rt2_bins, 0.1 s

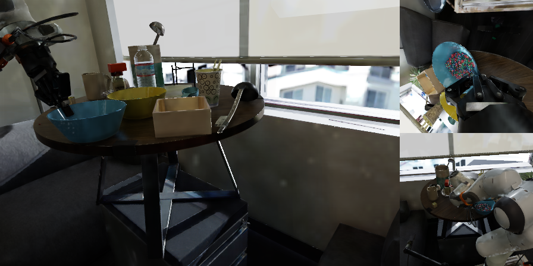R 367 14 55, 7 -42 -91, -14 89 -42, 5. Camera 57 -605 216, 77 53 -37, 55 -83 -5

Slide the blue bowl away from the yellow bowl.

0 128 128 128 128 128 128 254
